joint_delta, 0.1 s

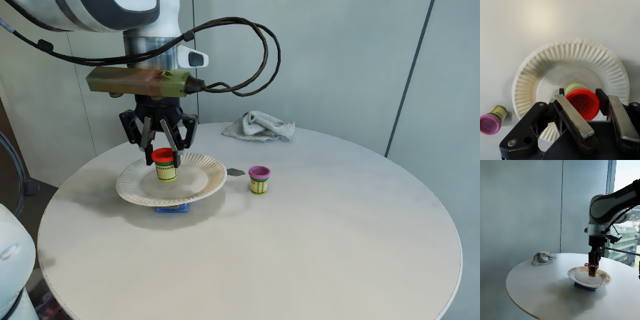R joints -4 -44 -3 -156 -3 111 -22, 310 -43 116, -1 1 -100, -28 96 2, 50. Camera -62 -350 346, 84 33 -44, 38 -92 3

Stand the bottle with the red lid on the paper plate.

R497492497495489505490460
